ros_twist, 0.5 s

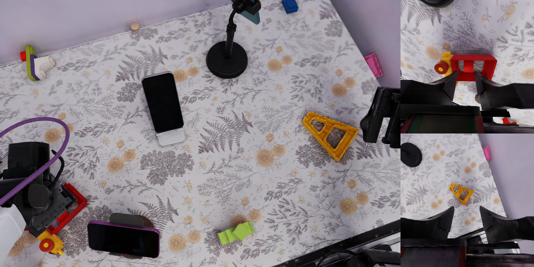R 262 -413 191, 65 -25 -72, -36 -93 0, 71. L 320 277 44, 20 30 -93, 51 -84 -16, 45. Camera 150 -6 772, 32 -10 -94, -31 -95 0

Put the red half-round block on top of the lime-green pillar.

right_twist: {linear: {x: 0.000, y: 0.000, z: 0.000}, angular: {x: 0.00, y: 0.00, z: 0.00}}
right_gripper: {position: 0.071}
left_twist: {linear: {x: -0.001, y: 0.000, z: -0.024}, angular: {x: -0.01, y: 0.00, z: -0.01}}
left_gripper: {position: 0.045}
